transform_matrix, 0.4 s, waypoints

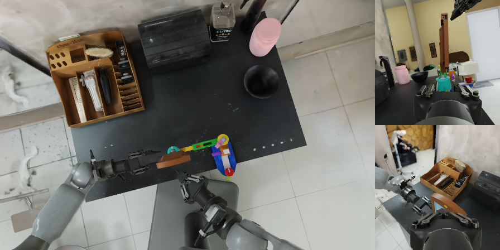R 375 139 298, 43 66 -62, 88 -46 11, 3. L 406 217 123, 38 -92 -1, -91 -37 -17, 37. Camera 421 114 1150, 12 1 -99, 14 -99 1
right matrix: 0.215 0.879 0.426 0.375 0.590 -0.465 0.660 0.139 0.778 0.110 -0.619 0.298; gripper: 0.003
left matrix: -0.160 -0.911 0.380 0.406 -0.072 -0.374 -0.925 0.217 0.985 -0.175 -0.006 0.123; gripper: 0.037

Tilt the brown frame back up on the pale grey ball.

right matrix: 0.215 0.878 0.427 0.374 0.590 -0.465 0.660 0.139 0.778 0.110 -0.618 0.298
left matrix: -0.192 -0.902 0.387 0.406 -0.078 -0.379 -0.922 0.208 0.978 -0.208 0.002 0.131
